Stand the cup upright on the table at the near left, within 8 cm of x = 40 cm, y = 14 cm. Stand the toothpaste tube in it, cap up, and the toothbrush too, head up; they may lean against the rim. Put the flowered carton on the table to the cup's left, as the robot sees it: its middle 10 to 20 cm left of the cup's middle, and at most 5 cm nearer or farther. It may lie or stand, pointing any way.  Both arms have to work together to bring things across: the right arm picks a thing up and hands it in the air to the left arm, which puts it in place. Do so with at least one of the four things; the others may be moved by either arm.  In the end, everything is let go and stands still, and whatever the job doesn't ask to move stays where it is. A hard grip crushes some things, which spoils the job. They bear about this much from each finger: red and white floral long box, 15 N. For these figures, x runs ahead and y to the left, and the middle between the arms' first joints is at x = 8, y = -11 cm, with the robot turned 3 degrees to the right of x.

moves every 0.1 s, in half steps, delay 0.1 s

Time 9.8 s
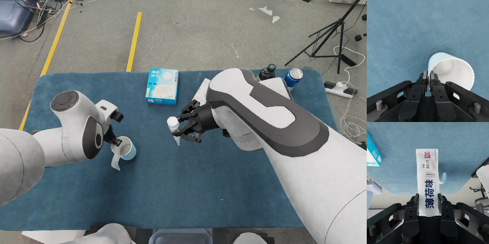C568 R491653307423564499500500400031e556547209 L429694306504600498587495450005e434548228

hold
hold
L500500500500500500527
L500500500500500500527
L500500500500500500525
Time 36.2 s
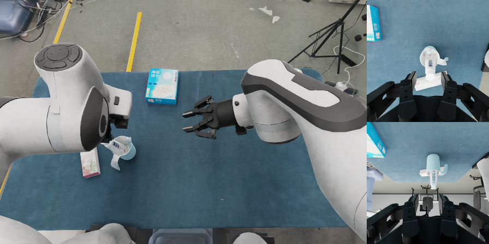C568 R499649310413550500501501400037e560547213 L442647303490600500498499400046e456556186

L498492498
hold
hold
hold
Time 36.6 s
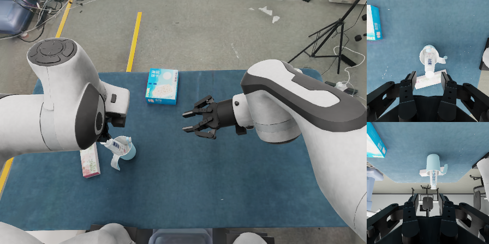C568 R499649310413550500501501400037e560547213 L442645302490600499498499400046e456557185

hold
hold
hold
hold
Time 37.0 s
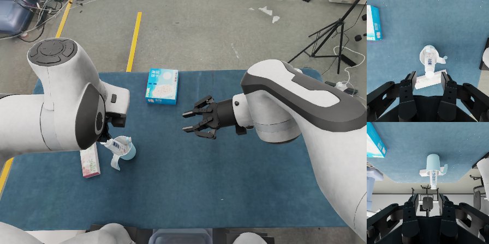C568 R499649310413550500501501400037e560547213 L442645302490600499498499400046e456557185

hold
hold
hold
hold
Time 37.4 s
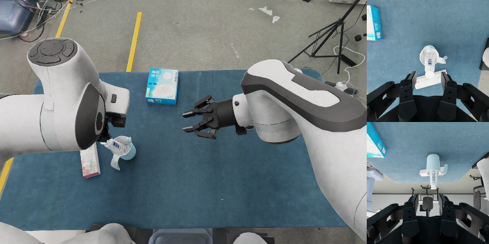C568 R499649310413550500501501400037e560547213 L442645302490600499498499400046e456557185

hold
hold
hold
hold
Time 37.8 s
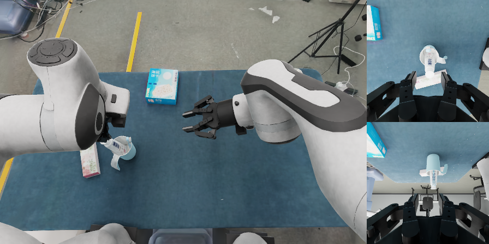C568 R499649310413550500501501400037e560547213 L442645302490600499498499400046e456557185

done
